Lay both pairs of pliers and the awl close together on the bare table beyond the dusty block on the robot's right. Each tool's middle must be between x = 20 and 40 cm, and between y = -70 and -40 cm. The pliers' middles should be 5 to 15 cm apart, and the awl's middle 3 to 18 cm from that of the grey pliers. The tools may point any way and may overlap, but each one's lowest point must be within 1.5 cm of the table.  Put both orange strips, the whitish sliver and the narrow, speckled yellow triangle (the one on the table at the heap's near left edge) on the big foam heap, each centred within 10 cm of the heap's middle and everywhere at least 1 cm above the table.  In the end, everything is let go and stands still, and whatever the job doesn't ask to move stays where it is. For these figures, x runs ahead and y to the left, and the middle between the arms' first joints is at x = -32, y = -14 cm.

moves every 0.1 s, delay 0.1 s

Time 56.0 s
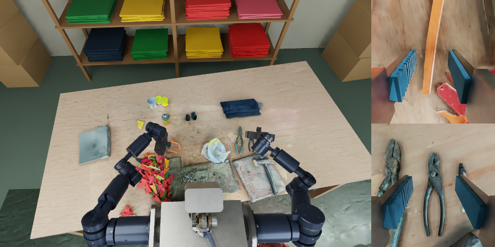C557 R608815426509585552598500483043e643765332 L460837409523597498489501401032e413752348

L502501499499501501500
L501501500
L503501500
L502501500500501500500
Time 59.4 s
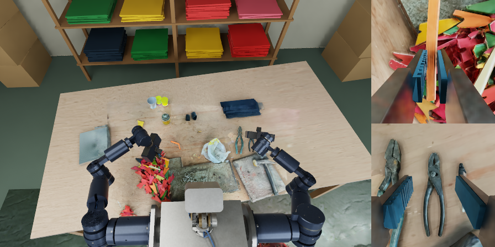C557 R608815426509585552598500483043e643765332 L449819386526596491469500405010e380749344

L485497462495505502500e479496492
L489498471496503502500e485496494
L493498483e491498496
L497499493e496499498
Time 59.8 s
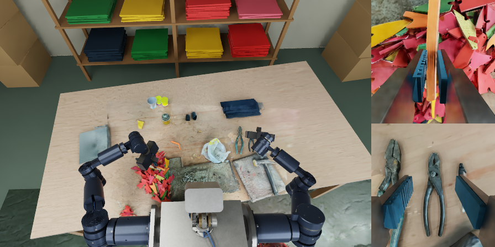C557 R608815426509585552598500483043e643765332 L444818372523596484464493407010e372747341

L499500498
hold
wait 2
L495506498503499501500e492503495
L488515493507495501500e478508485
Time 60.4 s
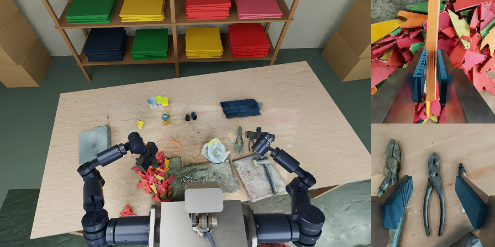C557 R608815426509585552598500483043e643765332 L443818370522596484464493407010e370747340

L488516489507494500500e475508482
L493508493503497500500e487504490
L498502498
hold
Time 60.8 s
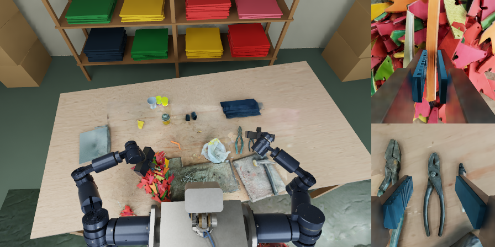C557 R608815426509585552598500483043e643765332 L439822367522597492470499405010e364749335

hold
hold
L500500500500500500515
L500500500500500500515
L500500500500500500506
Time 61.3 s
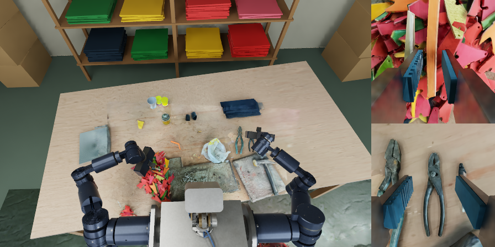C557 R608815426509585552598500483043e643765332 L439822367522597492470499405022e364749335

hold
hold
hold
hold
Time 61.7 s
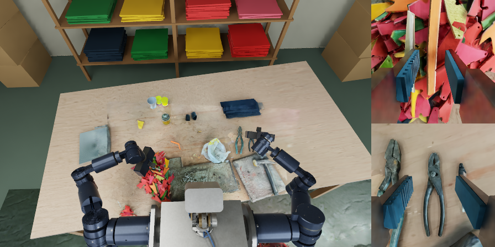C557 R608815426509585552598500483043e643765332 L439822367522597492470499405026e364749336

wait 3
L502497503501497501500e501499501
L506490509501490502500e506498505
L509484513501485502500e508496507
L508486510501488501500e507496505
L504493504501496500500e503498502
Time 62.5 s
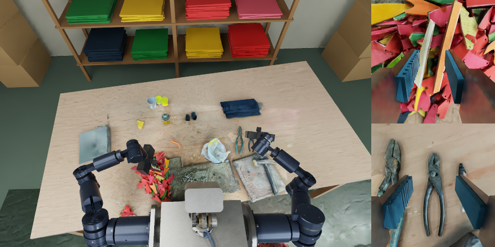C557 R608815426509585552598500483043e643765332 L441819371521598496485499401026e366749337

L501498501
hold
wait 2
L501501502500499500500e501501501
L503502507500495500500e505502502
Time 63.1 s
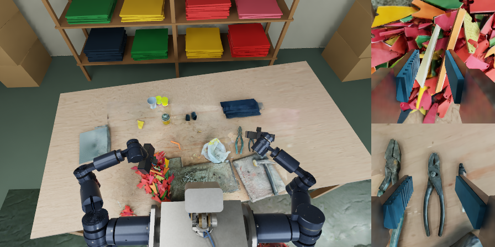C557 R608815426509585552598500483043e643765332 L442817371521598497487500401026e367748338

L506503514501490501500e509504504
L509504520501487501500e514505506
L513505524502484501500e518507507
L515506528502480501500e522508508
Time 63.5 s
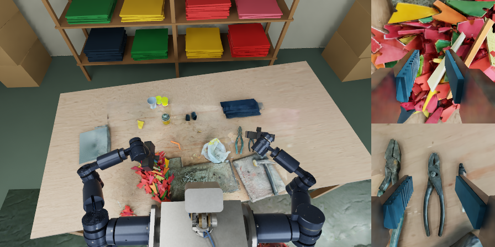C557 R608815426509585552598500483043e643765332 L445819378520598502504501400026e371750340

L517507531502477501500e526508508
L518507533502475501500e529508509
L520506532503474500500e531508508
L521505531503473500500e532508507
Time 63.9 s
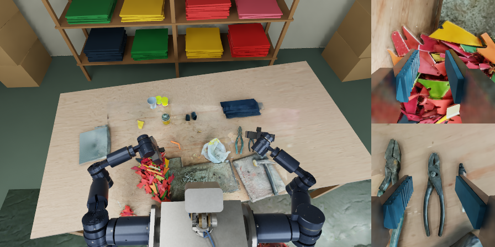C557 R608815426509585552598500483043e643765332 L451822392516598511539504408026e382753343

L521505530503473500500e534507506
L521505528503473499500e534506504
L520504525504474498500e533505503
L520502521504475498500e532504502
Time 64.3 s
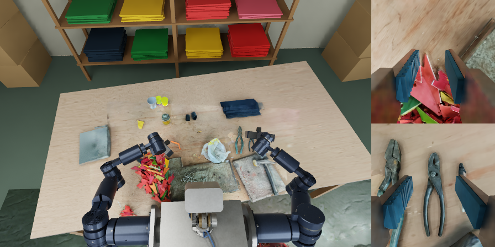C557 R608815426509585552598500483043e643765332 L459824404510597521574507433026e396756346

L518502518503476498500e532502501
L517501516503478498500e531501500
L516500513503481499500e528501499
L514500509503484499500e523500499
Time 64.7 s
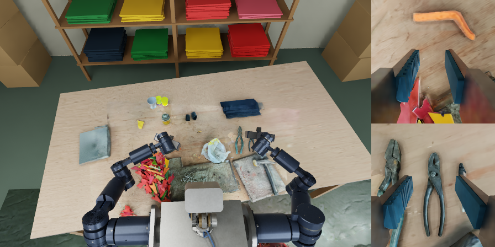C557 R608815426509585552598500483043e643765332 L466824412504596528593507463026e408757346

L511500507503488498500e517500499
L507499505502491499500e512500499
L505499502501495500500e509500499
L502500501e503500499
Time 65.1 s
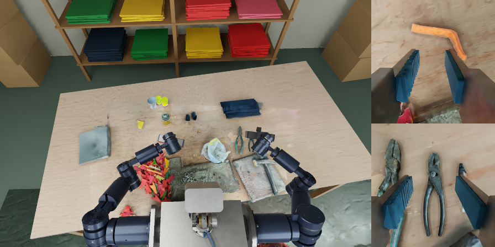C557 R608815426509585552598500483043e643765332 L470824414501595532598506479026e416757346

hold
hold
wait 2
L502503501500497499500e503501499
L507510504502491498500e512503497
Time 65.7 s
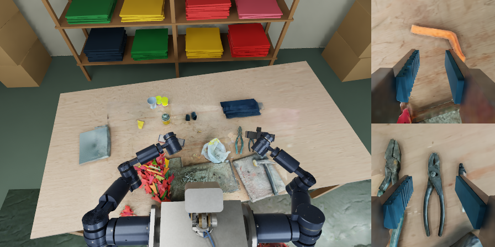C557 R608815426509585552598500483043e643765332 L470825415500595532598506481026e417757346

L513518506504485498500e522505494
L517522506504482497500e529506491
L518522504505482497500e530505490
L516519502505485497500e525504491
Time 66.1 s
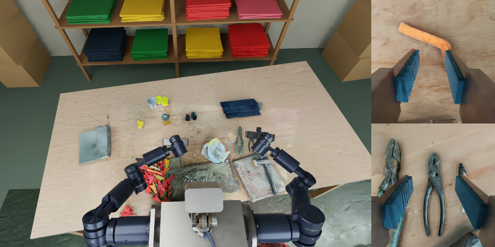C557 R608815426509585552598500483043e643765332 L475832417496593537600503505026e425759343

L511511500503492498500e516502494
L505504500e506501497
hold
hold
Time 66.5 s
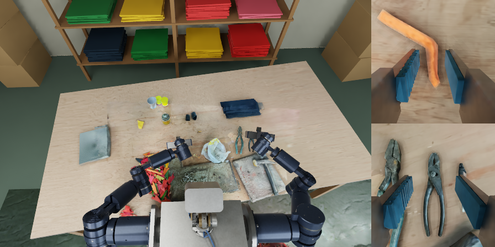C557 R608815426509585552598500483043e643765332 L478836418494592540599500516026e432760341

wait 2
L500501500
L500502499
L500502499500499500500
L500502500e509508492
L501503500e511510490
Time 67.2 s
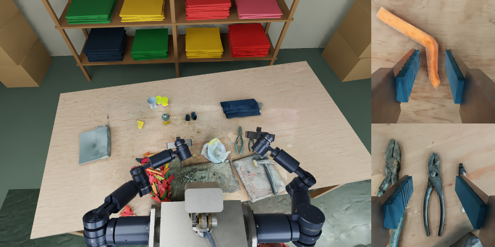C557 R608815426509585552598500483043e643765332 L478837418494592540599500516026e432760341

L501503498
hold
hold
hold
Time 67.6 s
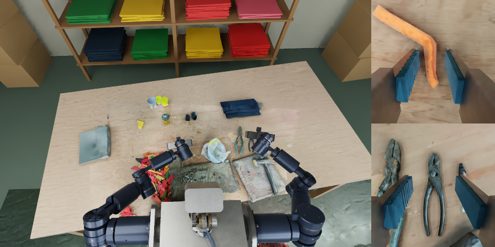C557 R608815426509585552598500483043e643765332 L479838417494592540599500516026e434763339

hold
L500500500500499500482
L500500500500499500482
L501500500500500500495
hold
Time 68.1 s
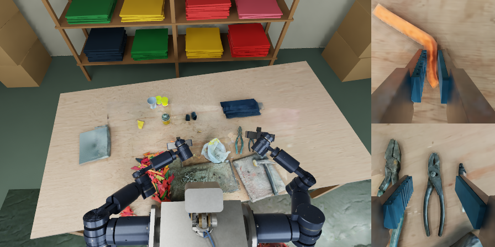C557 R608815426509585552598500483043e643765332 L478838417493592540599500517012e434763338

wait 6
L500499498e500501499
L499496493500499501490e499505498
L498491486499498502490e498509496
L496486479499497502490e497513493
L492482474499496502490e494518491
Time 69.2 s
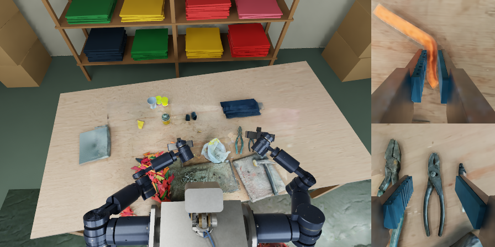C557 R608815426509585552598500483043e643765332 L479834413491592539598501518011e434766337

L486480471500495503490e493519489
L481477468500494503490e493520488
L477476466499492502490e493520487
L473478466499491501490e493519487
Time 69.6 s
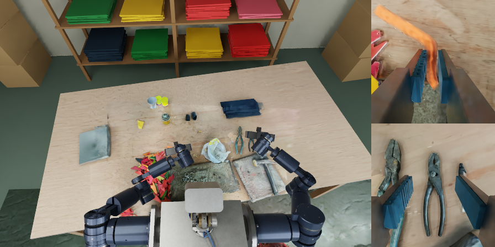C557 R608815426509585552598500483043e643765332 L473825400485592537596505526011e431773333

L472480468499491501490e493518487
L473484472499492501490e495515489
L479488478499494500490e495511491
L487494486499496500490e497507494
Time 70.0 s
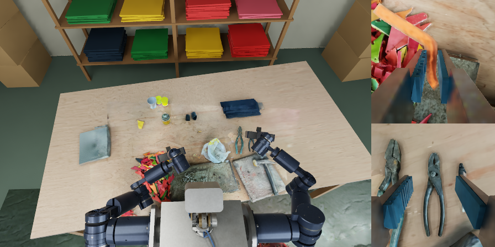C557 R608815426509585552598500483043e643765332 L462817388480592534593506537012e429780328

L495499495e499503498
hold
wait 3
L496504495501499499490e495508494
L487515483503497497490e486522481
